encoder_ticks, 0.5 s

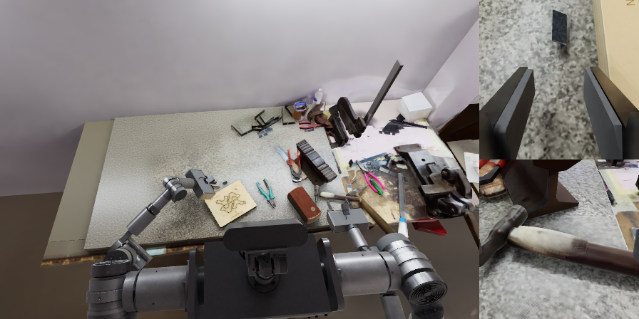R joints 60 -72 -77 -119 27 25 -7, 360 -416 85, 91 1 -41, 2 -100 2, 80. L joints -108 -74 136 -104 -34 65 14, 518 152 36, 29 -57 -77, -89 -45 0, 25. Camera -95 45 1246, 53 -2 -85, -7 -100 -2
2732,1226,1168,696,2354,2334,1964,80,821,1206,3596,866,1659,2787,2213,25

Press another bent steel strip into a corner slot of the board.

2735,1226,1170,693,2354,2340,1964,80,827,1202,3595,873,1661,2769,2222,24
